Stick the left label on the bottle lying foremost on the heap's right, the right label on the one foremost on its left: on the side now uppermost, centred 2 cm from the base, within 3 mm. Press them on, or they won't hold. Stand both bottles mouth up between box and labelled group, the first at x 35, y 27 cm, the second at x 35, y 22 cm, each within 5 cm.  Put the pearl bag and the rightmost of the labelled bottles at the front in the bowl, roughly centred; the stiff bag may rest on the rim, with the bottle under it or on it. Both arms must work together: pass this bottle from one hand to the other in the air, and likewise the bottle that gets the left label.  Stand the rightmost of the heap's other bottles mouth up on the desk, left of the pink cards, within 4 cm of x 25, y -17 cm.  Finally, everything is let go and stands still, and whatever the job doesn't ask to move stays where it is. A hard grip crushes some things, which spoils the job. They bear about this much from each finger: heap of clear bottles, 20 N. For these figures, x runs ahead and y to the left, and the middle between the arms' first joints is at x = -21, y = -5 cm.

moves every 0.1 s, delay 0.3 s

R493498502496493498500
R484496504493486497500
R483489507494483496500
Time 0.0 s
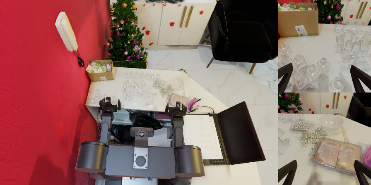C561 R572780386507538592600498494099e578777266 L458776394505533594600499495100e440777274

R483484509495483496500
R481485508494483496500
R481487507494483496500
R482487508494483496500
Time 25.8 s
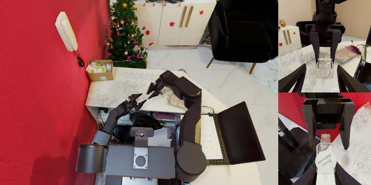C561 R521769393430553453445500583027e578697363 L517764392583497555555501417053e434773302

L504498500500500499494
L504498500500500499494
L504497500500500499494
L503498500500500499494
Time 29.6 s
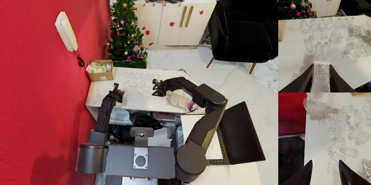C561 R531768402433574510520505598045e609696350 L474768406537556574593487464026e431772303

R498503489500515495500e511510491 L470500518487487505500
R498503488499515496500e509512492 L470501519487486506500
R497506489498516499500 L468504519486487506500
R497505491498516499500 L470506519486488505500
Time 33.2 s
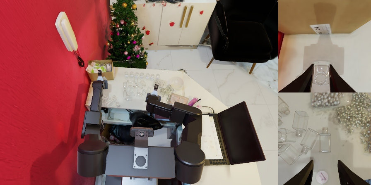C561 R536787400514586549596499473042e588732348 L436785427496585553600500507026e424758325

hold
hold
hold
hold
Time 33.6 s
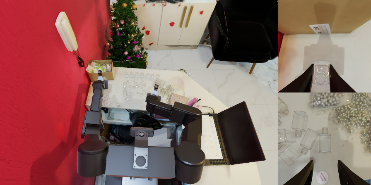C561 R535788399514586548596499473042e588733348 L436785427496585553600500506026e424758326

R501507504 L500507500
R503514507 L500514500
R506520508 L500518498
R507520509 L500518496
R506515509 L502516496
R505511508 L503514496
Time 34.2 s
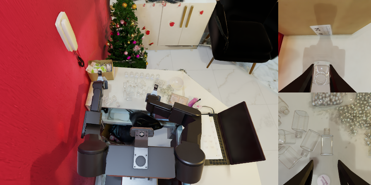C561 R536792401513587548596500474042e588735347 L435787428495584554600501507026e424758326

R504507505 L504512495
R502505503 L504511495
R501503502500501500495e498505497 L504510495499501499521
R501501501500501500495e499505497 L504510495498501499521
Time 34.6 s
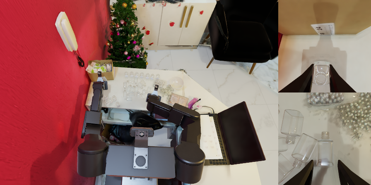C561 R537796404514587548596500473042e587737346 L434790429495584554600501508026e424758326

R500501499500500500494 L504509494498500499513
R501500500501500499494 L504509494
R501499501501500499494 L504508495
R500500501501499500494 L504507495
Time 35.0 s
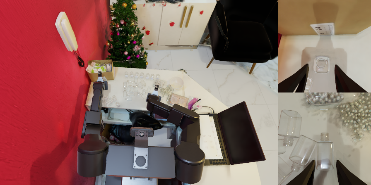C561 R537797404514587547596500472035e586738345 L434790429495584555600501507046e424758326

R500500501500499500494 L502507495
L501505496
L501504497
L501504497
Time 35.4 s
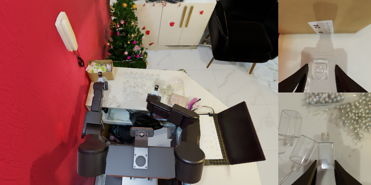C561 R537797404514587548596500473027e586738345 L435791428496584554600501507046e425759325

L501504497
R502499495500501499495 L500488496
R502498490500501500495 L500473495
R500497487 L499453502504501501500
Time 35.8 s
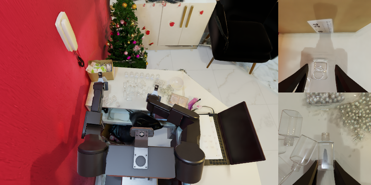C561 R537797404514587548596500473026e586739345 L435791428496584554600501507046e425759325

R497498484501498501507 L502445502507499501500
R502499484 L503447496507497502500
R504501486 L504453495508497502500
R504501486 L512469487508496502500
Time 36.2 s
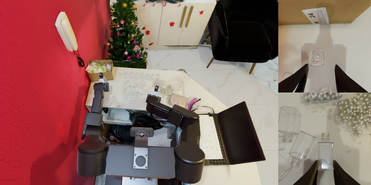C561 R536797401514587548596500471025e587739344 L439786423497587549600499507046e425760323

R503501487 L518482479507493502500
R503501486 L527487477506494501500
R503501490500499500518 L532486478507495501500e515513487
R503500495500499500518 L529483479508495501500e515511488
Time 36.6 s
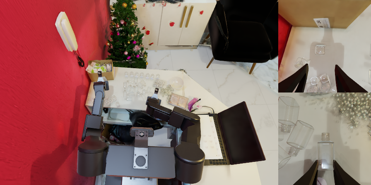C561 R536797397514586548596500471025e588741342 L439776416489584553598502517046e426763320

R503500497500499500512 L527484478507496502500
R503500497e503505495 L529487477507495500500
R504500497e503505494 L530487477507494501500
R503503495 L528487477507494501500
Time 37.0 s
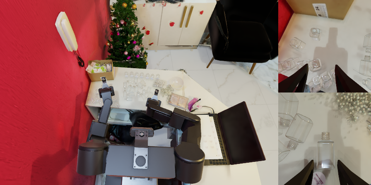C561 R536797395514587548596500472041e589742341 L449775405482581556596502527046e434769313

R502499499 L530493478506496500505
R501496502 L527498478506496500505e535512477
R500497501 L525501479505497500500e535511475
R501498503495500501500 L521511481503498498500
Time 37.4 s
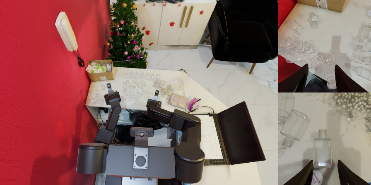C561 R538798394515587548596499472041e589743340 L458774395475577559593502537047e444774304

R502499505490500502500 L513515486503499500500
R505498510490501501500e500490508 L510520486
R509498514488502501500e500488509 L507512493
R509504511484503502500 L505502500
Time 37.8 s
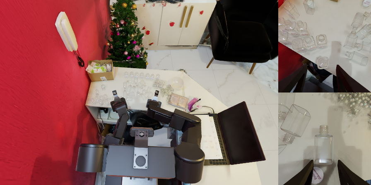C561 R535798392510591541597501474041e589742341 L466780386473575561591500541050e454778295

R508502512484502502500 L501494506
R508498516485502502500 L500493506
R506501513483502502500 L500493506e493498509
R507503512483503502500 L500493506e492498509
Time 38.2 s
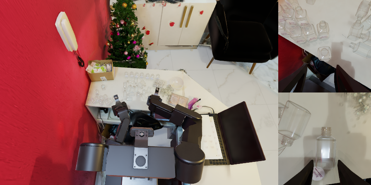C561 R537798395504598521597501475041e590736345 L468785383473575560591501540050e454778290

R504503512483502502500 L500494506
R499503510483501502500 L496494507
R499503510483502502500 L497496504
R501502510483502502500 L498499502
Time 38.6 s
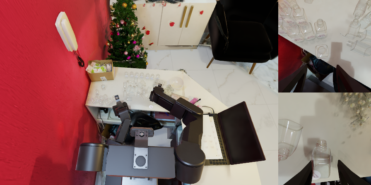C561 R540798398497600496596502474041e588729350 L469784383473575561592500540050e454778290

R502502508490502500495e480485512
R502502506497503498495e488489508
R500501502500500497494
R497502501499500499494
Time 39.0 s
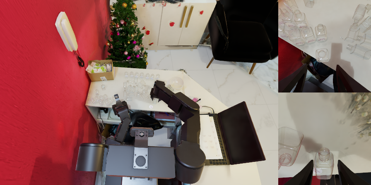C561 R540798400491597475596502472040e583724354 L469783384473574561592500540050e453778292

R496501500499500499494
R496501500499500499494
R495500500500499500494
R497499501
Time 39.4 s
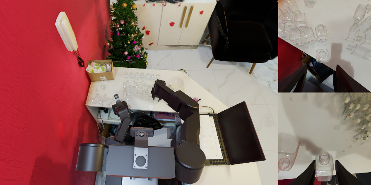C561 R541798401493597476596500472030e582722356 L469783384473574561592500540050e453778292

hold
hold
hold
R499486500505498501495
